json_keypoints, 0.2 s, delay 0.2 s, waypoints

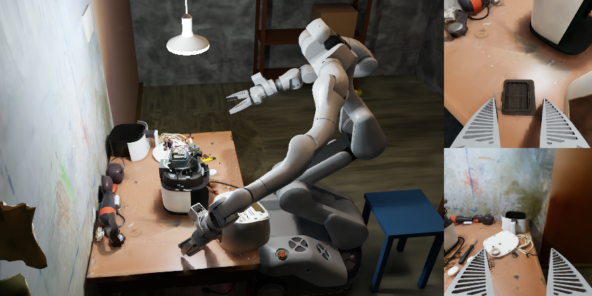R 334 -265 221, 92 -1 -38, -1 -100 1, 119. L 559 454 24, 28 -42 -87, -83 -56 0, 91. Camera 583 1626 1269, -9 -82 -56, -99 11 0
{"right": {"points": [223.6, -263.1, 266.9, 335.1, -195.3, 220.0, 333.6, -334.1, 221.5]}, "left": {"points": [525.6, 504.3, 128.1, 513.4, 423.2, 24.5, 605.1, 485.6, 24.2]}}

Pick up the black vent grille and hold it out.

{"left": {"points": [526.6, 504.1, 122.0, 530.9, 434.5, 18.0, 590.1, 474.5, 18.2]}}
